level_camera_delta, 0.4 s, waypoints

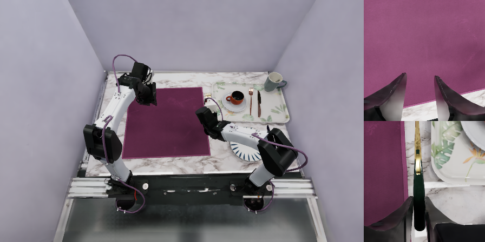R 154 857 501, 11 55 83, 98 -19 -1, 15. L -151 753 538, 22 87 44, 98 -21 -7, 36. Camera 947, 0 87 49, 100 0 0

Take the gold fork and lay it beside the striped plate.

R488463449518507492485 L571504494494497498500
